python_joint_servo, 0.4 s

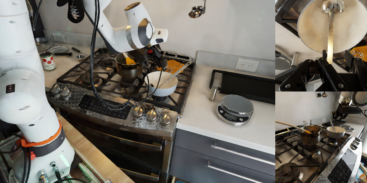R joints -24 6 18 -137 -36 168 47, 598 -48 186, 43 -16 -89, 34 94 -1, 43. Camera -78 -522 640, 58 56 -60, 69 -73 -2
arm.servo_j([-0.418, 0.106, 0.306, -2.390, -0.637, 2.934, 0.822])
arm.gripper.move(0.043)

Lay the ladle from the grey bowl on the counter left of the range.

arm.servo_j([-0.338, 0.317, 0.180, -2.260, -0.904, 3.005, 1.019])
arm.gripper.move(0.044)
